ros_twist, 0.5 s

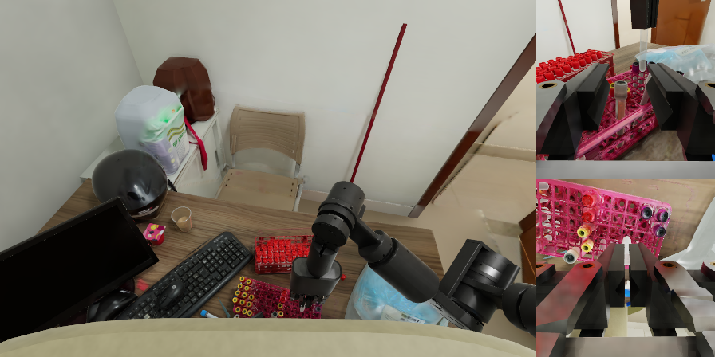R 338 -99 173, 0 1 -100, -8 -100 -1, 3. L 291 8 137, 59 -80 -16, -81 -59 -5, 31. Base. Camera 120 -2 865, 68 0 -73, 0 -100 1

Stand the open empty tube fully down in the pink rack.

right_twist: {linear: {x: 0.000, y: 0.003, z: -0.018}, angular: {x: 0.01, y: 0.00, z: 0.00}}
right_gripper: {position: 0.000}
left_twist: {linear: {x: -0.065, y: 0.027, z: -0.069}, angular: {x: -0.09, y: 0.04, z: 0.67}}
left_gripper: {position: 0.032}
cmd_vel: {linear: {x: 0.000, y: 0.000}, angular: {z: 0.007}}
